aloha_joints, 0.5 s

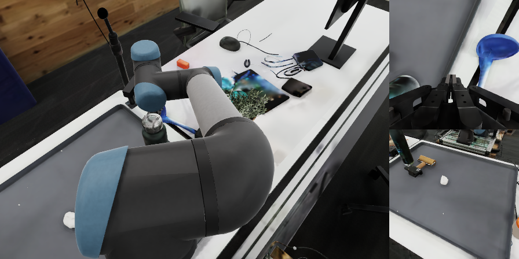R joints -218 -56 81 -115 -90 -61, 626 -320 109, -1 1 -100, 39 -92 -1, 1. Camera 153 2 812, 39 -44 -81, -74 -67 0
[-3.807, -0.973, 1.418, -2.004, -1.567, -1.071, 0.01]

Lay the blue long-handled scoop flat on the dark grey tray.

[-3.883, -1.011, 1.446, -2.000, -1.570, -1.053, 0.67]
